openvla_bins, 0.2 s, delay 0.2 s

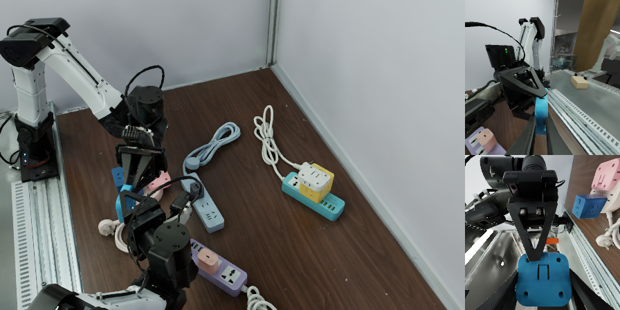R -200 99 855, -62 -56 54, -3 71 71, 65. L -199 65 872, -14 73 -67, -99 -12 8, 16. Camera 896, 0 -69 -73

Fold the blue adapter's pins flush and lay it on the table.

128 127 128 129 129 128 64 127 129 129 128 127 129 109
